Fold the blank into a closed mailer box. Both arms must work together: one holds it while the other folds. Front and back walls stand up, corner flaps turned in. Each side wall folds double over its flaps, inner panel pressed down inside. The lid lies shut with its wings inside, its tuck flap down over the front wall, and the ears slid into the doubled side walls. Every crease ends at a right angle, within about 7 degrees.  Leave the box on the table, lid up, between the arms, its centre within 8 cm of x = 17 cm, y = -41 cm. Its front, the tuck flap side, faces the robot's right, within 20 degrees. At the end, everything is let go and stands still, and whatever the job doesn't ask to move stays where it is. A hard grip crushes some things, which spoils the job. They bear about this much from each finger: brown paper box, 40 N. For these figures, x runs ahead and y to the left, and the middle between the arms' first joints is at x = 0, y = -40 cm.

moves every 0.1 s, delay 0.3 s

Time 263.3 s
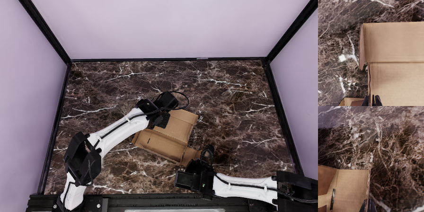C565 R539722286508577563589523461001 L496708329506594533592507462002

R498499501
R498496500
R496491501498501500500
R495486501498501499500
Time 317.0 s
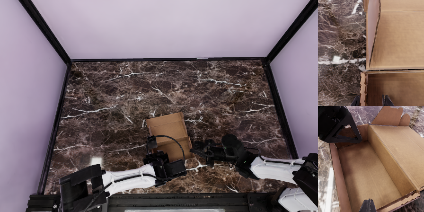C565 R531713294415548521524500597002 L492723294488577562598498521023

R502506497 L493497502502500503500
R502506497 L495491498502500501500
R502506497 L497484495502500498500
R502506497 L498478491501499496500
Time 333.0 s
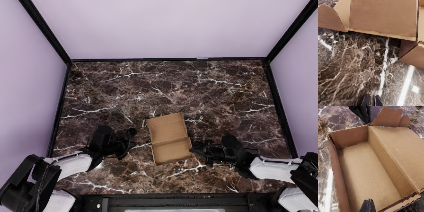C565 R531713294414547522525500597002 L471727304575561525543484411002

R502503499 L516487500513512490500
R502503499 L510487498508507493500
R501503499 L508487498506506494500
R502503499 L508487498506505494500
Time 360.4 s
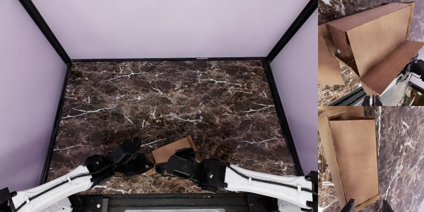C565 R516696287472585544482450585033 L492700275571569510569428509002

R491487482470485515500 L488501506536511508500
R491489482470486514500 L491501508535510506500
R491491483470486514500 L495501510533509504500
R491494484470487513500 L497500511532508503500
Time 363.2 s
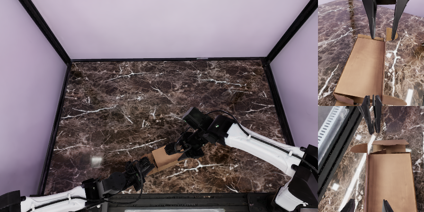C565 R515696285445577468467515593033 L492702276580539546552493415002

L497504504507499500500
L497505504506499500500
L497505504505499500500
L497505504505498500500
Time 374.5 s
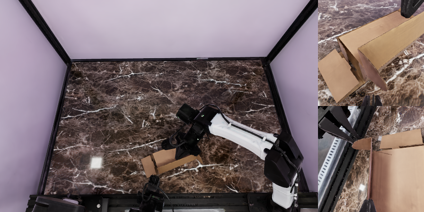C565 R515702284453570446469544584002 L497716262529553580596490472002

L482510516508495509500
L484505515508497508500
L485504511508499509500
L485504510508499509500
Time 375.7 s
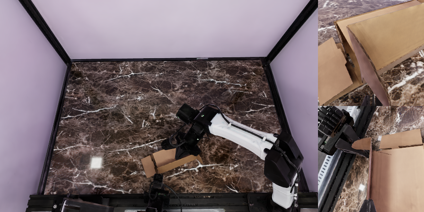C565 R515702284453570446469544584002 L499725266517552584599494484002

L497499501
hold
hold
hold
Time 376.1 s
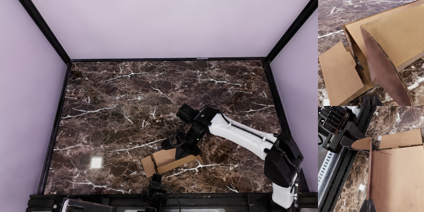C565 R515702284453570447469544584002 L496725267513549586599501484002

L502500499
L502500499
L502500499
L502500499
L502500499
L502500499
L502500499
L501502501
L500504503500501499500
L499505504
L498506505
L497505505
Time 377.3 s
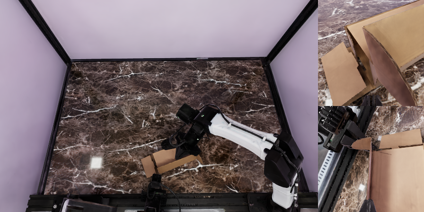C565 R515702284453570447469544584002 L495725267513549586599502484002

L497504505
L498502504
L498501503
L498498502
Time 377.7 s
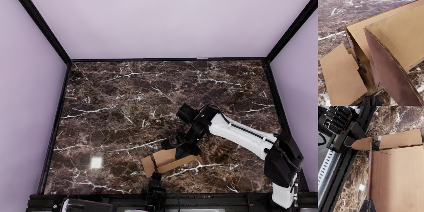C565 R515702284453570447469544584002 L495726269513549586599502484002

L497496502
L496492502
L495489501499500497500
L494485501499500496500
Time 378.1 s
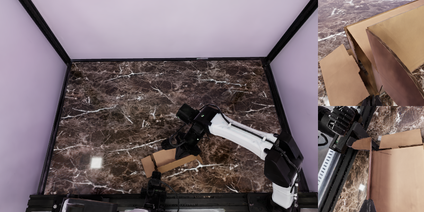C565 R515702284453570447469544584002 L494727270513549586599503483002

L493482500499500496500
L488482499499500497500
L484484499
L481487497
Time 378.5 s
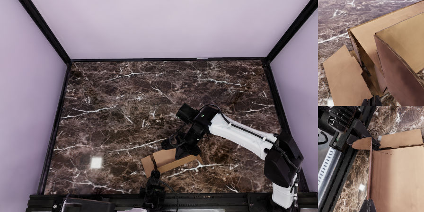C565 R515702284453570447469544584002 L493725270513549586599502483002

L480489496
L480493494
L481495493
L482497491499500497500
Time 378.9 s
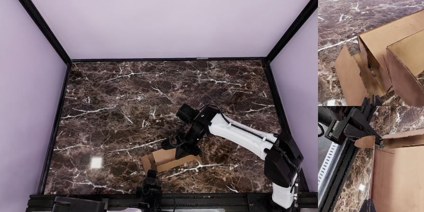C565 R515702284453570447469544584002 L489721271513549586599503483002

L484498491499500496500
L488498493499500496500
L492498494499500496500
L495497496499500495500
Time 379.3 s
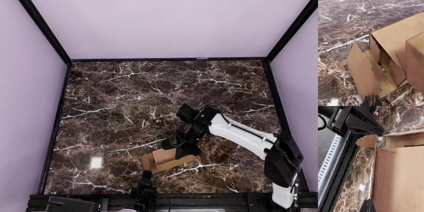C565 R515702284453570447469544584002 L484721270512549586598505483002

L497496496499500495500
L497496496499500496500
L499496496499500495500
L499496496499500496500
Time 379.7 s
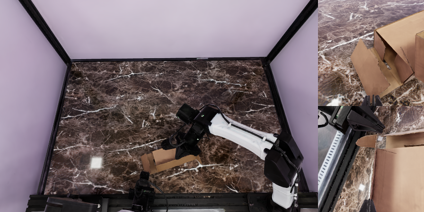C565 R515702284453570447469544584002 L483721269512549586598505483002

L498498498
hold
hold
hold
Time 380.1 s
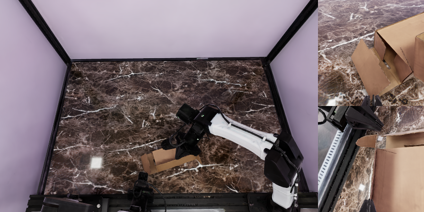C565 R515702284453570447469544584002 L483720268514549586599501483002

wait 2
L506501499500502500500
L511501498500504499500
L504501496500503500500
L496502495
L502504492
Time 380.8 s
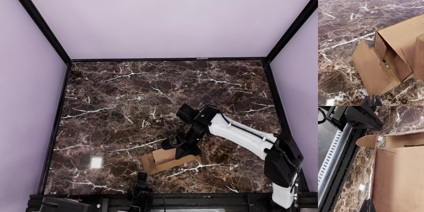C565 R515702284453570447469544584002 L483720268514549586599500483002

L513505491500503500500
L524506494
L531509497500500499500
R500500500500500500520 L532511502
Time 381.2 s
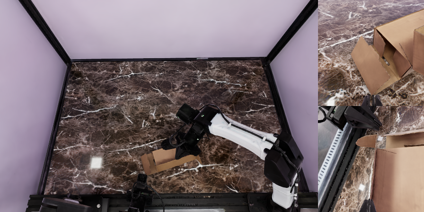C565 R515702284453570447469544584002 L482721266517549586598501480002

R500500500500500500520 L531511506500498499500
R500500500500500500514 L526510510
L523509513500498499500
L516508515
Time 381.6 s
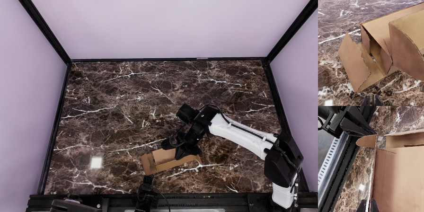C565 R515702284453570447469544584020 L489723265517549586598500480002

L510507515500499500500
R486500516507505504500 L507506513
R472500533513510509500 L503507512
R482503518511508507500 L501507510500499501500
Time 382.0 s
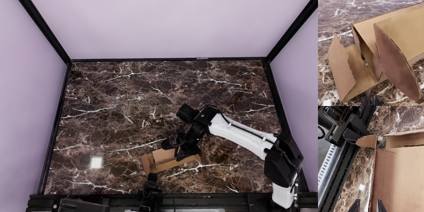C565 R515702284453570447469544584021 L493724269515549586599499483002

R498505496507505504500 L499508510
R509507484503502501500 L500508508
R507499485503501502500 L501510507500499500500
R497490494505500505500 L499512505500500502500
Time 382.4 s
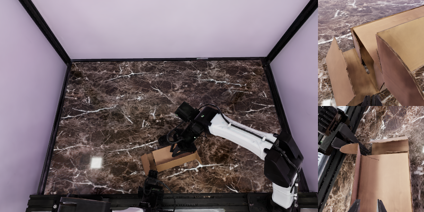C565 R512706288448572454474538589021 L493725271514549586599499484002

R494492497505500506500 L498514505500500503500
R497496495504499504500 L497514505500500504500
R499498493503499503500 L498512505500500504500
R499495494503499502500 L499510504500500503500
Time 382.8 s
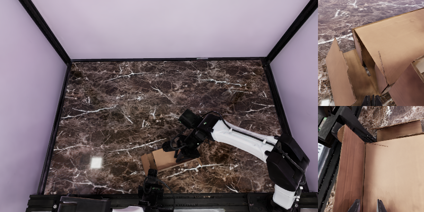C565 R515710284449572454476539589021 L492725272515548586599498484002

R500494494503499502500 L500509504
R499492496503499502500 L500509504
R499491496503499502500 L500509504
R499491496502499502500 L499507503
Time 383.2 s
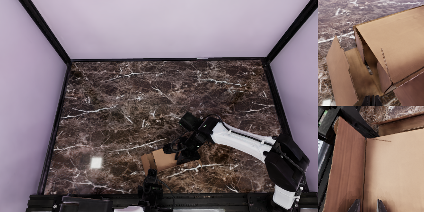C565 R516712282449572453476540588021 L492726272514549586599499484002

R499491496 L500504502
R499491496 L500504501
R499492496 L499504501
R498492497 L499504500
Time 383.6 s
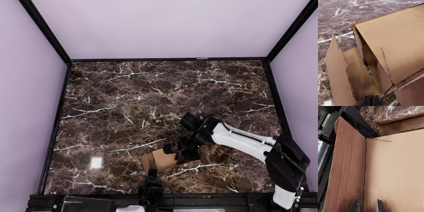C565 R516712282449572454475539589021 L492727273514548587599500484002

R498492499 L499504499
R498494501 L499504499
R499497502 L499504499
R499499502 L499504499
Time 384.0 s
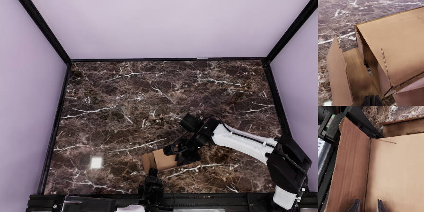C565 R516711281449572454474538589021 L492727273514547587599500484002

L499504499
L500503499
L499503499
L499503499
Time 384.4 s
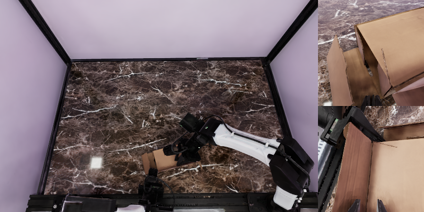C565 R516710281448572454474537589021 L492727273514547587599500484002

L500503499
L500503499
L500503499
L500503499
L499503499
R504501498499500498500 L499503499
R507502495497500496500 L499503499
R508497495496500495500 L500503499
R509493495496499494500 L500503499
R506485499497499496500 L500503499
R502479503498499497500 L499503499
R493479518505501502515 L499503499
R485481530513502505515 L499503499
R483481533521504508510 L499503499
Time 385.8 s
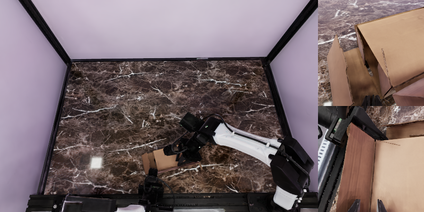C565 R516707281450573453475540588021 L492727273514547587599500484002

R482479532527504510500 L499503499
R487477520530504511500 L499503499
R493475509531504512500 L500503499
R499481493528502510500 L500503499
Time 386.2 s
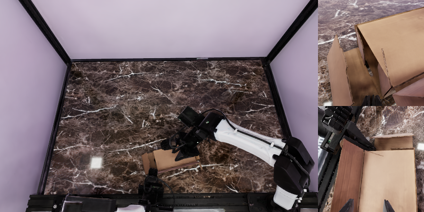C565 R512702288445576465476526593035 L492727273514547587599500484002

R500486485526501509500 L500503499
R508498474518498505500 L500503499
R515508464510496501500 L500503499
R512508474505497500500 L499503499
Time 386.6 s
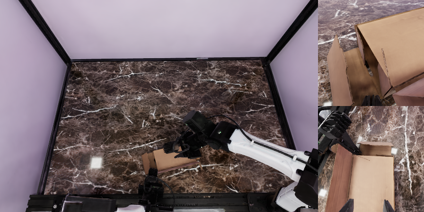C565 R513696286438577486475498597035 L492727273514547587599500484002

R505505487503498500500 L499503499
L499503499
R497501503 L500503499
R498501502 L499503499
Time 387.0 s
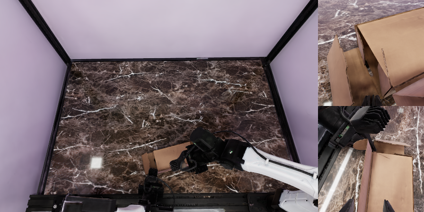C565 R518698276438578488471492595035 L492727273514547587599500484002

R498501501 L499503499
R499502501 L499503499
R500502500 L499503499
R500502499 L500503499
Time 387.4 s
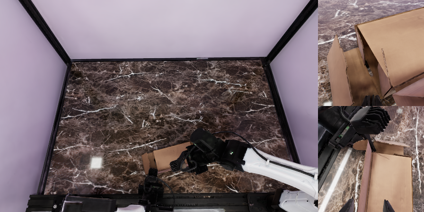C565 R517697277437577490472490595035 L492727273514547587599500484002

L499503499
L499503499
L500503499
L500503499
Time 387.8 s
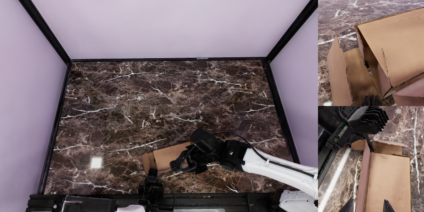C565 R517697277437577490472489595035 L492727273514547587599500484002

L500503499
L499503499
R495497514504508502500 L500503499497497496500
R490493530508516504500 L500503499497495492500
R491491521513514505500 L505503498496494487500
R494490507516510507500 L510502498495494483500
R499492492516505506500 L515501497494497481500
R501491489516502506500 L520500496494499480500
R503496487511500505500 L518499495494502480500
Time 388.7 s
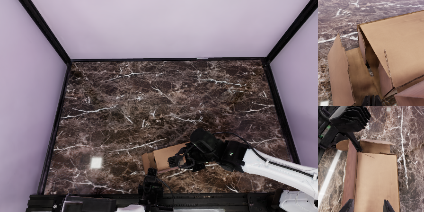C565 R515698281435576503481480596035 L492727273513547588599495487002

R507504483507499502500 L514499493493504482500
R506505487503499500500 L510499493493507486500
R502501495 L507499493493510491500
R498495503502501502500 L498502494494509496500
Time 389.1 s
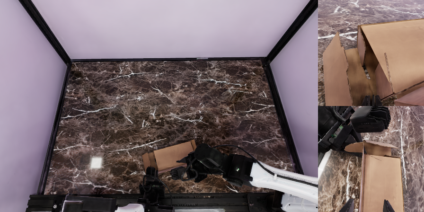C565 R518699274433574510479469593035 L494727274518544588598482489002

R497494505502502502500 L489505495494506500500
R497494505501502503500 L490504495495505501500
R498494505501502502500 L490504496496504503500
R498495504 L492504496497503504500
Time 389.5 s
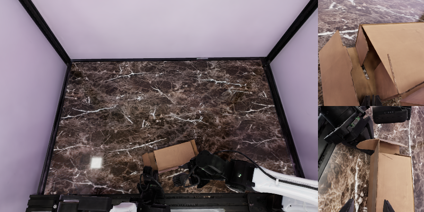C565 R519700271434575509477469592035 L494727274526545585595473485002

R499496503 L492504496497503505500
R499496502 L492504496497502505500
R499497502 L492504496497502505500
R499498502 L492504496497502505500
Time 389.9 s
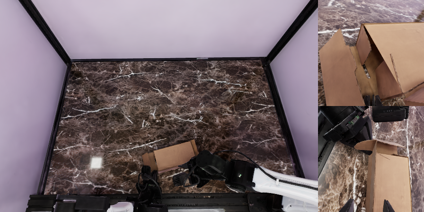C565 R518700272434574510478467592035 L494727274528545585594471484002

L492504496498502505500
L493504497498502505500
L494504498499501504500
L495504499500501504500
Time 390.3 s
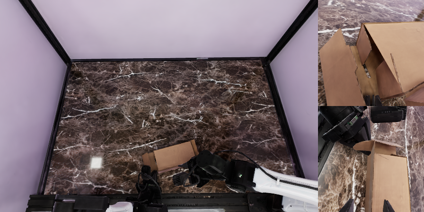C565 R518699272433574511479467592035 L493727274528547584595472484002

L496504499500501503500
L496504499500501503500
L496504499500500503500
L496504499500500503500
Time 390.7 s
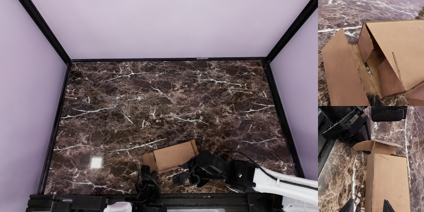C565 R518699272433574511479467592035 L493727273528548583595472484002

L496504500500500503500
L496504500
L496504500500500503500
L496504499
L496504500500500503500
R497498499501498502500 L496504500500500503500
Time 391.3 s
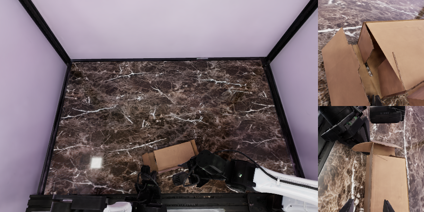C565 R518699272433573511479467592035 L493727273528548583595472484002

R493494499502497504500 L496504500500500503500
R493497503502497505500 L496504499500500503500
R494500507503498506500 L496504499500500503500
R495508508502498504500 L496504500
R498517508501498502500 L496504500500500503500
R499526508502498500500 L496504500500500503500
R500529509504498500500 L496504499500500503500
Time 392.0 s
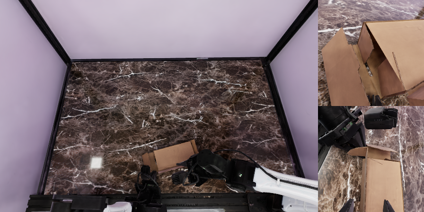C565 R516696274429569513482464591035 L493727273528548583595472484002

R501530509506499499472 L496504499500500503500
R503528509508500499472 L496504500500500503500
R504523510512501500482 L496504500500500503500
R505519512515503500500 L496504500500500503500
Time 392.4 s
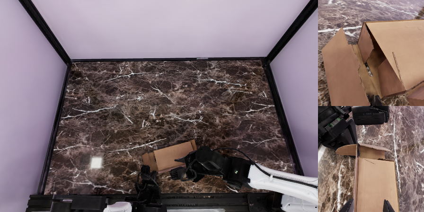C565 R514701278428567515484462591026 L493727273528548583595472484002

R504511509518502502500 L496504499
R503506506519502502500 L496504499500500503500
R503504500520501503500 L496504500500500503500
R502502498520500503500 L496504500
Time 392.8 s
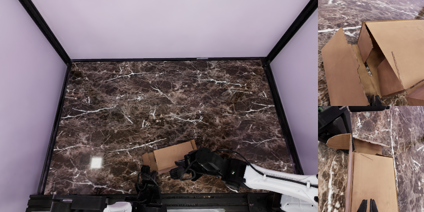C565 R515704281427564524487453587006 L493727273528548583595472484002

R503500499521501504500 L496504500500500503500
R503498500521501505500 L496504499
R503497499521502505500 L496504500
R504497499521502505500 L496504500500500503500
